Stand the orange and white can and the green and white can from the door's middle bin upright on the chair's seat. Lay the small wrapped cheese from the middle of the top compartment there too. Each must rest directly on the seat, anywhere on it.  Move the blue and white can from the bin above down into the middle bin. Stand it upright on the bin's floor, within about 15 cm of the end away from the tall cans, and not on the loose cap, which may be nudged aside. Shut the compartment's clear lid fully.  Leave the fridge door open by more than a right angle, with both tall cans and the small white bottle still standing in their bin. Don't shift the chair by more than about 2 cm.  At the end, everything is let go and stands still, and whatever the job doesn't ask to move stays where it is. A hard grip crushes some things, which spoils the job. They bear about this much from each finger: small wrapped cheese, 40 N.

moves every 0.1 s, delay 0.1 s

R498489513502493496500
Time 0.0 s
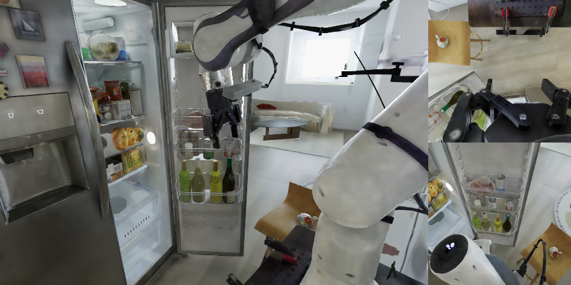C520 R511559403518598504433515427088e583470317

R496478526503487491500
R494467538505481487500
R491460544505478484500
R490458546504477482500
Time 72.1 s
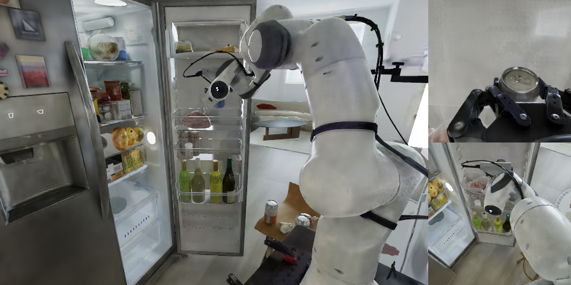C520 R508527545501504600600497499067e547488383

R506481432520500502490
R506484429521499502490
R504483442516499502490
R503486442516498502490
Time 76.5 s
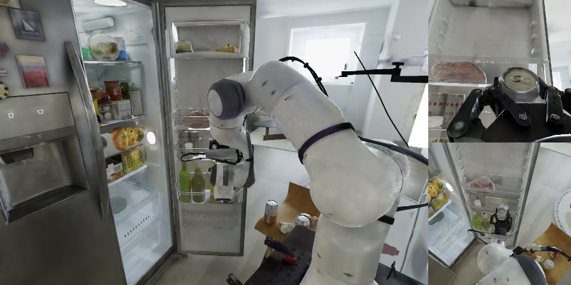C520 R513580511502441581600495494067e522518393

R495488495503497502490
R497491495502498501490
R500493496
R502495497
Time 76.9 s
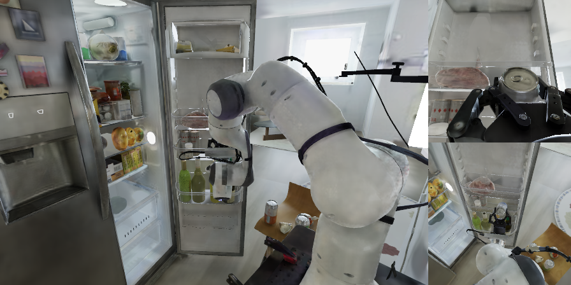C520 R511578510501439579600497497067e521518392

R502497497
R502498497
R502500497
R501500498
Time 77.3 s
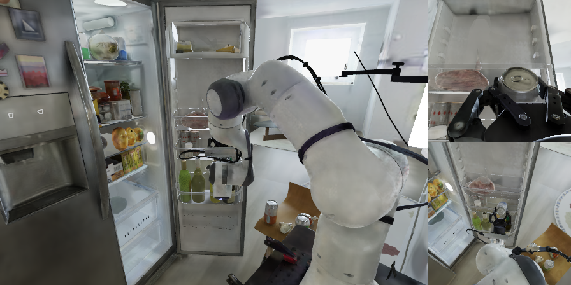C520 R511577510501439579600498497067e521518392

hold
hold
hold
R498501500
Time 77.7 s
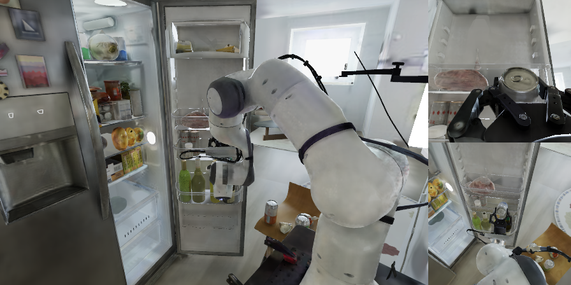C520 R512577510501439579600497496067e521517392

R498501500
R498501500
hold
hold
hold
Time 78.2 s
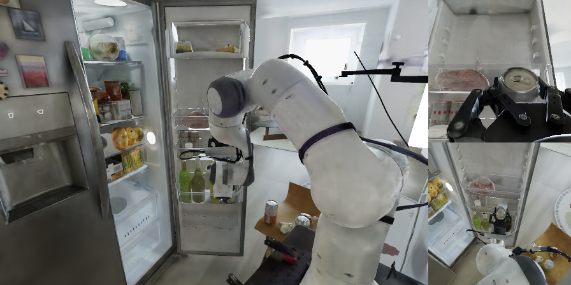C520 R511577510501439579600497497067e522517392

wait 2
R501506515
R502512528
R503518542
R502527551
R501534555e500555521
R499538555499501499490e499561520
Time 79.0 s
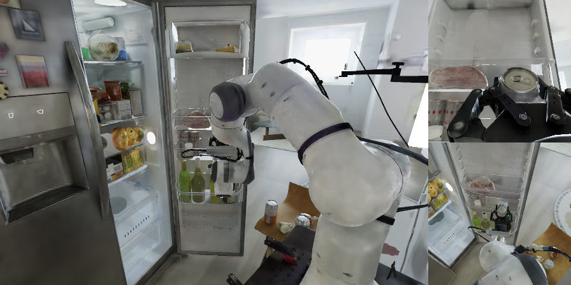C520 R513579517501439580600498497067e523521395

R496537553492500499490
R495535550485500500490
R495527542479500500490
R495519535476500500490
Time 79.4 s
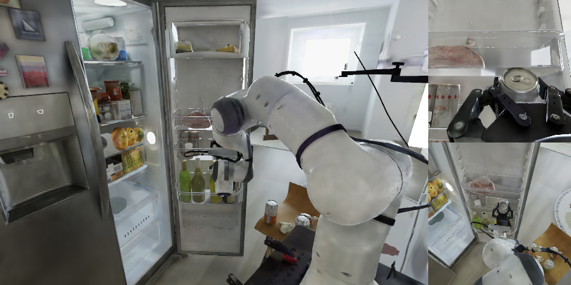C520 R514588530501447585600498497067e524529398

R497513528475501500490e504474493
R499510523473501499490e505469491
R499508519473501499490
R498509516472500499490
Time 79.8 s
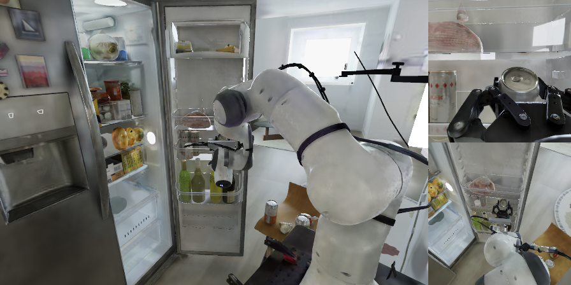C520 R514593538502469595600500498067e526523398

R498509514472500499490
R498509514472500499490
R499511516472500499490
R499513518473499499490
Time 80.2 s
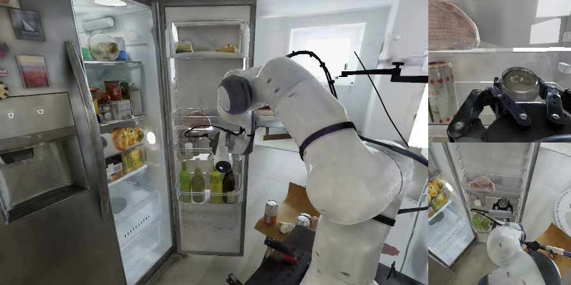C520 R514595542503495600600500497067e530515396

R498511515480500500490
R497513513484500500490e507510509
R495515511486500500490e504514509
R492518510486500500490
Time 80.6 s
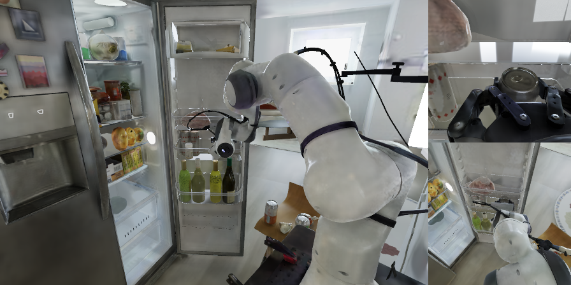C520 R515596545502514599600500498067e534512397

R492518511487500500490
R493516512489500500490
R493518511492499500490
R493519510494499499490
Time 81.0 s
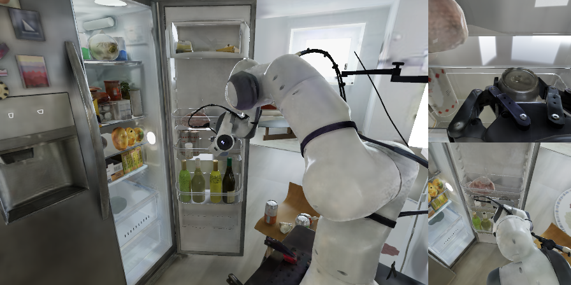C520 R515598546503525597600501497067e536513398

R492518508496499499490
R492515507496499499490
R491512506497499500490
R492510506497499500490
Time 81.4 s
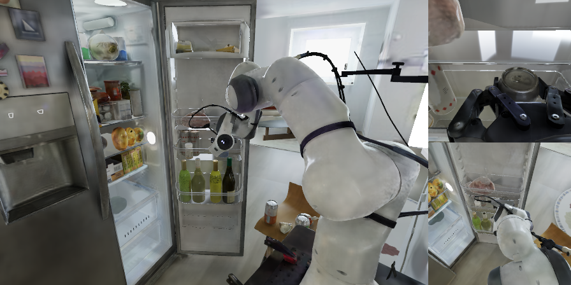C520 R516600546503527596600500497067e536515399

R493509506
R493509505497499500490
R493507506
R494503506
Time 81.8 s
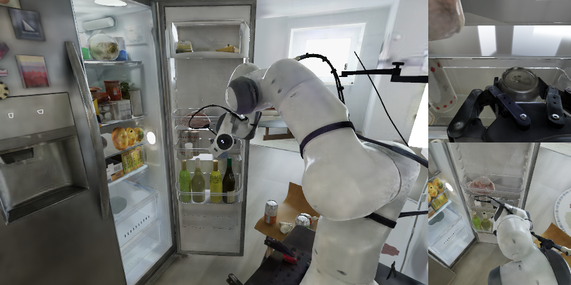C520 R515602547503529596600500497067e536516400

R496501504
R498501502
hold
hold
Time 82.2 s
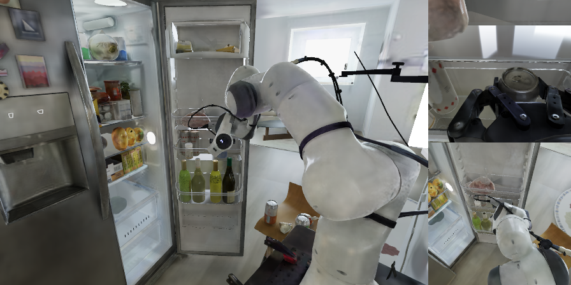C520 R513602548502529596600500498067e536518401

R501501498
R501501498
R501501498
R501501498
R501501498
R501501498
R501501498
R501501498500500500516
R501501498500500500516
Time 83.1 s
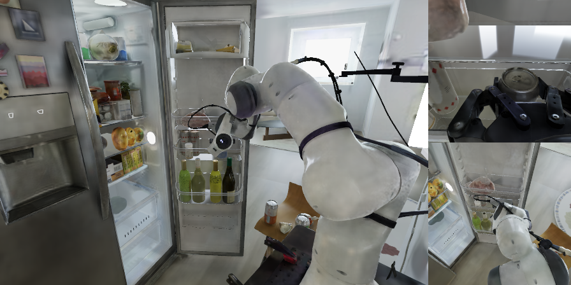C520 R513602548502529596600500498067e536519401

R501500498500500500516
R501500498500500500510
R500500483
R499500468
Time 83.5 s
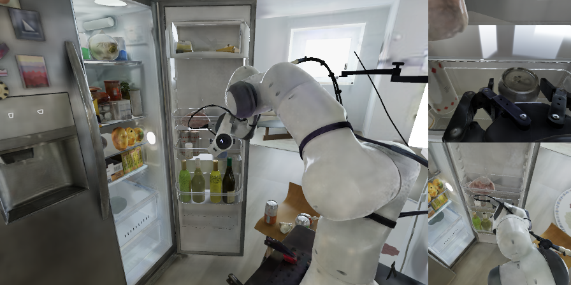C520 R514603548502530596600500498083e535518401

R498498455
R496493459
R496488454
R498485451
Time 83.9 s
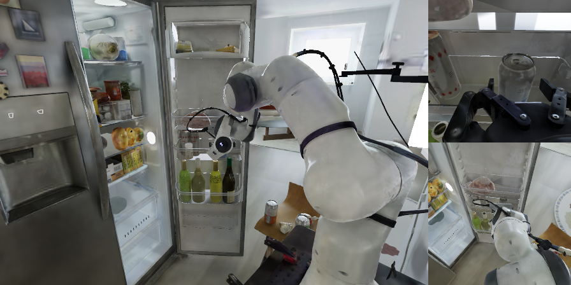C520 R513606540502532595600500498083e534513397

R500484446
R501484455
R501481454
R501478453503500501500
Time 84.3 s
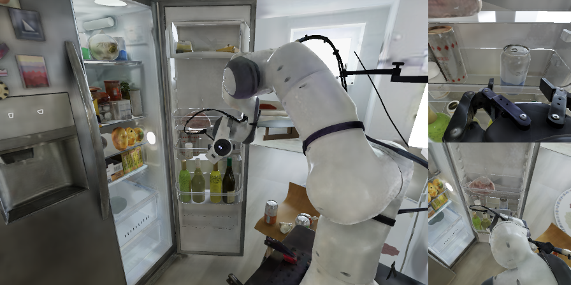C520 R512605528502532595600499498083e533504391

R501477448503500501500
R501478457503500501500
R500468451503500501500
R499457446504500501500
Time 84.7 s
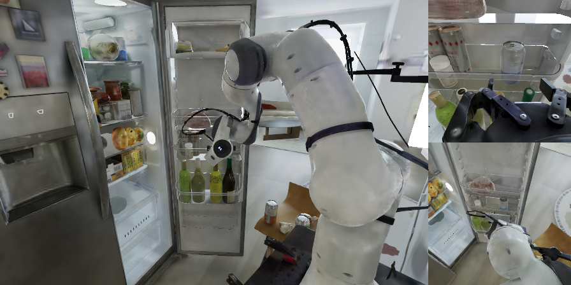C520 R511602516502532595600499498083e534495383

R497439452505500501500
R496424459505500500500
R497413474505501499500
R499409485505501499500
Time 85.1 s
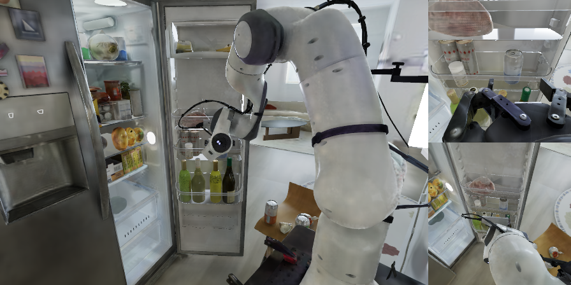C520 R508588505501530595600501499083e538485373

R499411492504501499500
R497415495
R495417496
R493417498502499499500
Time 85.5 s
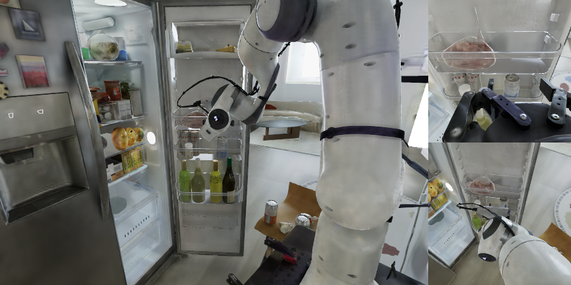C520 R507563504503526597600501497083e547476363

R491416501
R490417503
R490417504502499499500
R490418505
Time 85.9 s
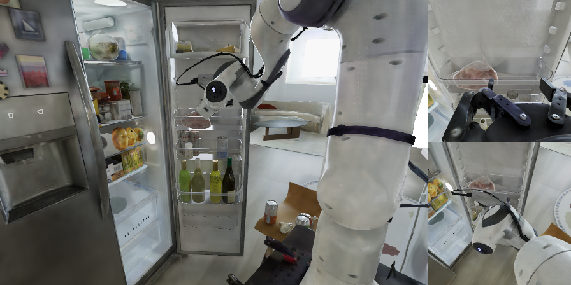C520 R505539504503524597600501497083e555472356

R489418505503499499500
R489418505503499499500
R489418506503499499500
R488419506
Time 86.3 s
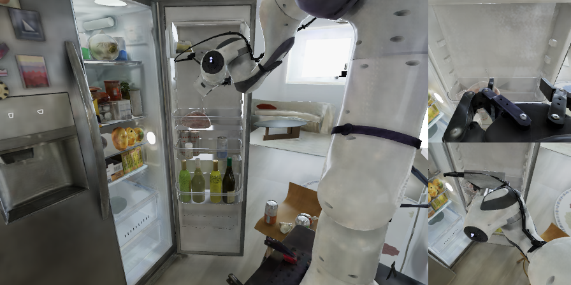C520 R502515506503522597600501497083e560470352

R488419506502499499500
R487419506503499499500
R486419507503499499500
R486419507503499498500
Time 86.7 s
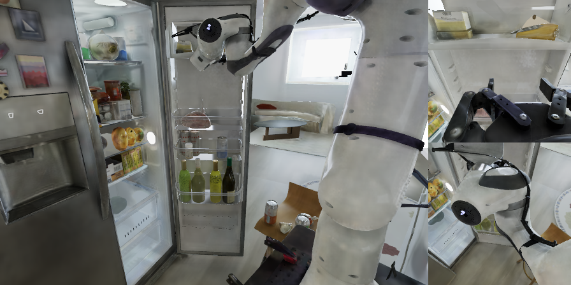C520 R500492507502520598600502497083e562469350

R486419508503499498500
R486419509503500498500
R486420510503501498500
R486421512503502498500
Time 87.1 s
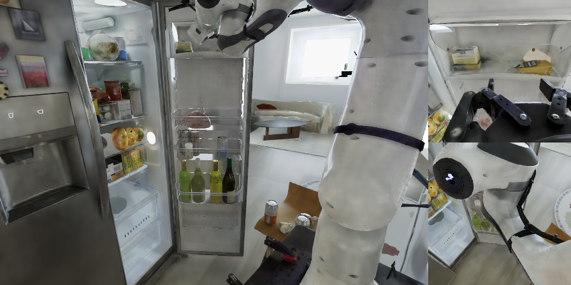C520 R497468507500518598600502500083e561469350

R485422515503502497500
R484423517503503497500
R486441530502503497500
R488459542502503498500
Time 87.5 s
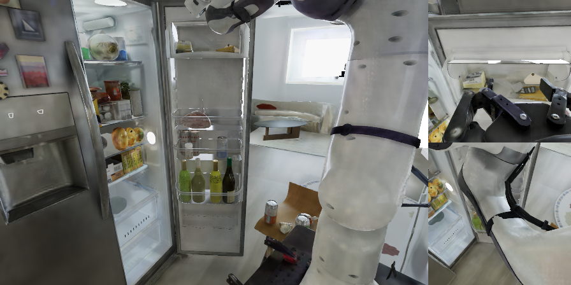C520 R495445509499516599600502501083e557471354

R491475551502503498500
R493487544502504497500
R493495540502503497500
R493499534501502498500
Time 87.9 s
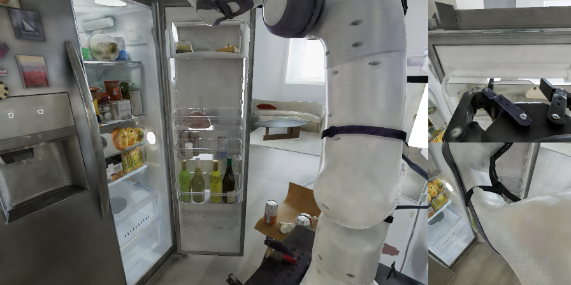C520 R494437519500515599600502500083e549476364

R494500530
R496500527
R496500523
R496500520
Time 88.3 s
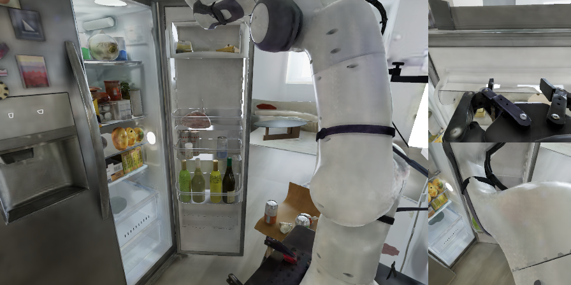C520 R494438526500515599600501499083e545481371

R495501517
R496501515
R496502514
R497503514
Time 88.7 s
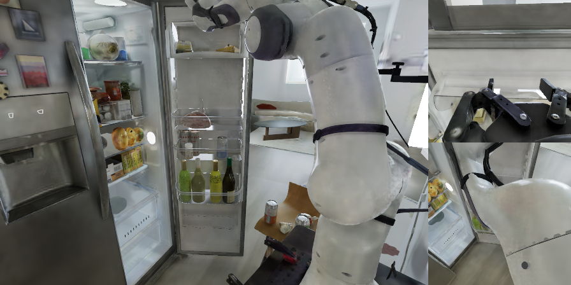C520 R493438530500514599600501500083e543484376

R497503511
R497503508
R497502506
R497502504
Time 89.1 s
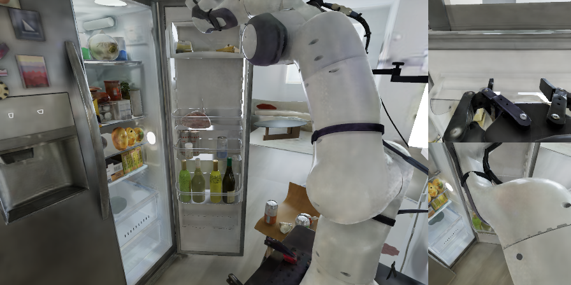C520 R493438533500513599600501500083e542487379

R497502503
R498503503
R498502502
R498501502
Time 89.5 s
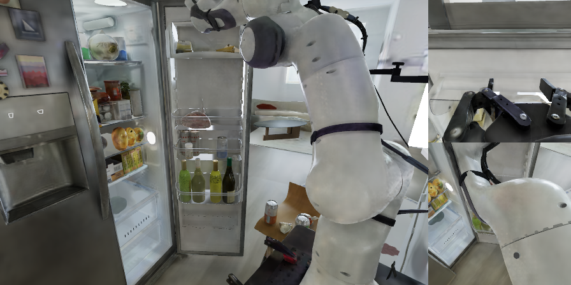C520 R493439533501514599600500499083e542488380

hold
hold
hold
hold
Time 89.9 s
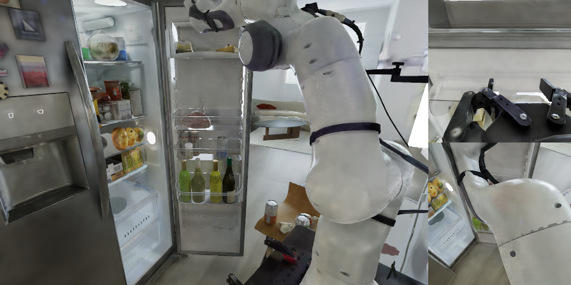C520 R493439534502514599600500498083e541489381

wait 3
R501511499
R502522498500501500500
R502528490
R501529480
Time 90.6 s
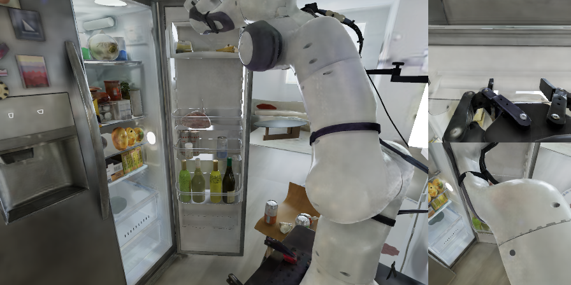C520 R493442534503515599600499497083e541488381

R501528470
R503530464
R505535464498498502500
R505541466498497503500
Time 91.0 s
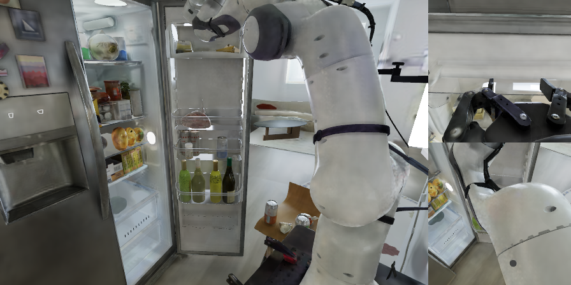C520 R491447530506512599600498495083e542483373

R505545471498497503500
R504548475498497503500
R504550480498496503500
R503549482498496503500
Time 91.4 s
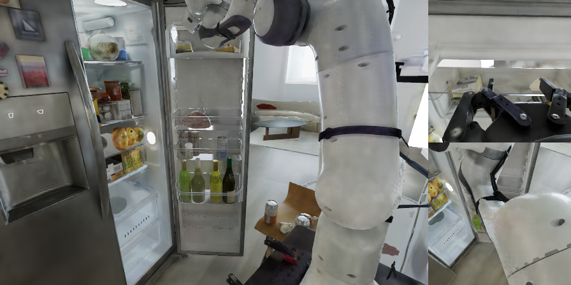C520 R492456525506513599600498494083e546477366

R504528471498496503500
R504506458499496503500
R503482443499496503500
R506469434499497503500
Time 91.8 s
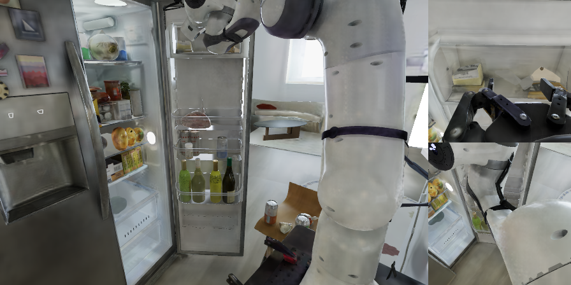C520 R491461520505513599600498495083e549475361

R507480446498498502500
R507495462497498500500
R506510478497498499500
R505517489497499499500
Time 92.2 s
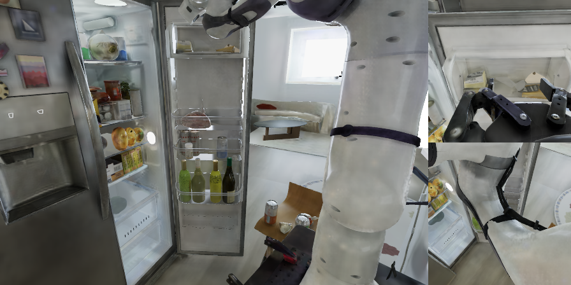C520 R492450508503512599600501496083e556471353

R503517492
R502514492
R503511492
R503508494
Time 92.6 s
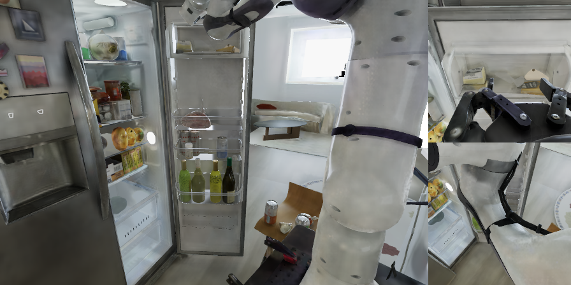C520 R492453507503514599600500497083e557470352

R503505496
R502502499
hold
R499500502
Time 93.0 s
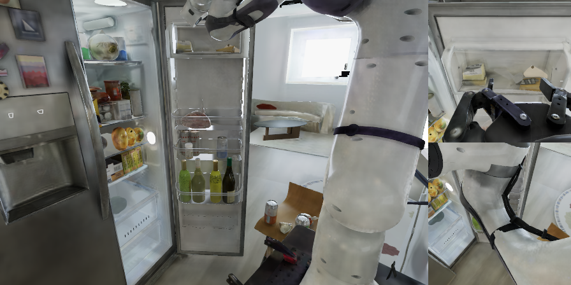C520 R493455505503515599600500497083e559469350

R499499502
R499499502
R499499502
R499499502
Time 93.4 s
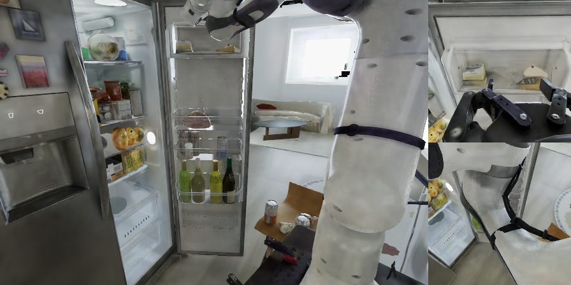C520 R493455505503515599600500497083e559469350

R499499502
R499499502
R499499502
R499499502
R499499502
R499499502
R499499502
R499498502
R499498502
R499497501
R499498501
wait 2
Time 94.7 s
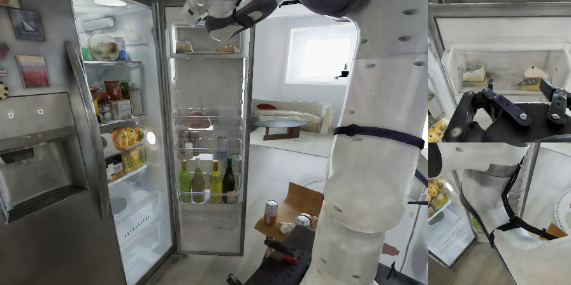C520 R493454505503514599600500497083e559470350

done
